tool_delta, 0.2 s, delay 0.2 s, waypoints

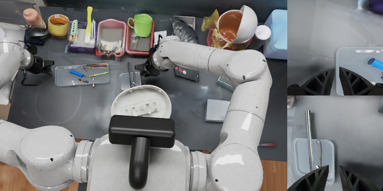R 3 1117 392, -39 92 -3, 92 39 9, 16. L -420 1115 419, 22 97 13, 97 -24 10, 17. Camera 1165, 0 96 26, 100 0 0

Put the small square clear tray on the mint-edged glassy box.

R502500507500500500499 L499500501499500500501
